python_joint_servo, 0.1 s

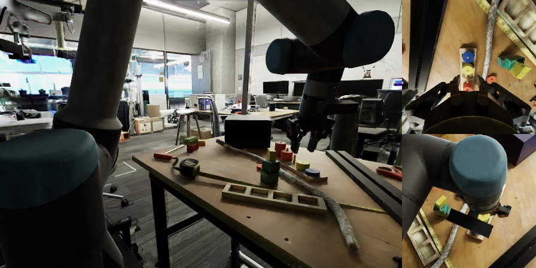R joints -204 -72 105 -123 -76 93, 592 -54 81, 11 22 -97, -89 46 0, 45. Camera -1 -319 250, 61 76 -21, 78 -63 -2
arm.servo_j([-3.566, -1.265, 1.834, -2.153, -1.323, 1.626])
arm.gripper.move(0.045)

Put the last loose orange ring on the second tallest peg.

arm.servo_j([-3.567, -1.267, 1.831, -2.151, -1.323, 1.626])
